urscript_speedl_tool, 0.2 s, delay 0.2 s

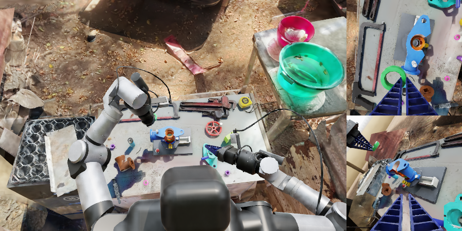R 144 1003 334, -78 33 53, 58 67 45, 12. L -112 943 442, 25 97 7, 28 0 -96, 8. Camera 1204, -1 90 44, 100 2 0

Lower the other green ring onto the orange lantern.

speedl(in_tool([0.000, 0.000, 0.000, 0.00, 0.00, 0.00]), a=5) # right
rq_move(227) # right
speedl(in_tool([0.081, 0.092, 0.097, -0.08, 0.01, 0.31]), a=5) # left
rq_move(255) # left
